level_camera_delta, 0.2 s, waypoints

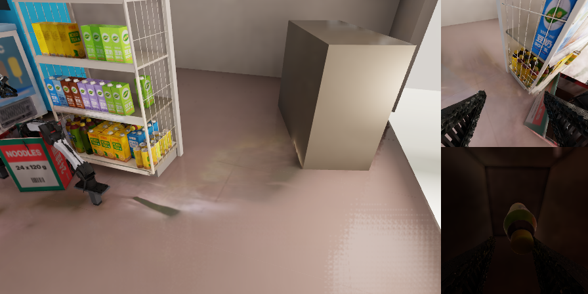R -1218 996 1461, -6 100 -2, -8 2 100, 60. L -1387 617 1675, 71 48 51, 59 -1 -81, 93. Camera 1074, 0 53 85, 100 0 0

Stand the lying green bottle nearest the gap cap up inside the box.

R504483505502501498501 L500500500500501500501
